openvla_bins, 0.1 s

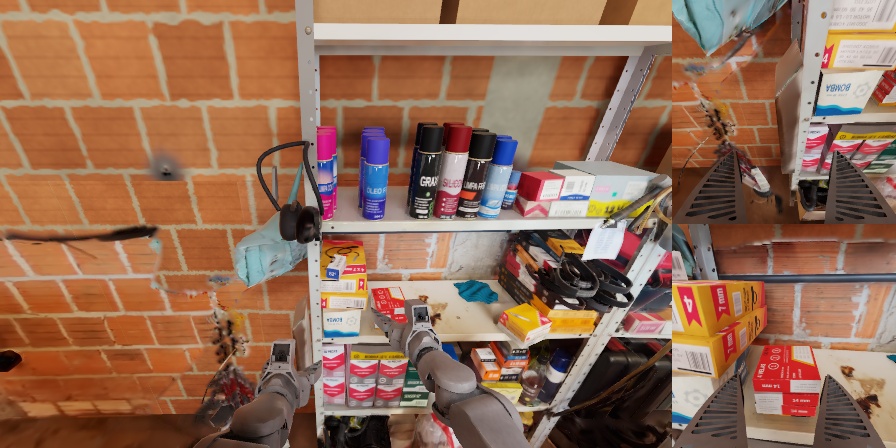R 166 253 796, -10 -10 99, 99 -4 10, 109. L -104 356 686, 0 20 98, 100 1 0, 119. Base. Camera 685, 0 -89 -45

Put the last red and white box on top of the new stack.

128 132 116 128 128 128 233 128 128 128 128 128 128 254 128 128 128
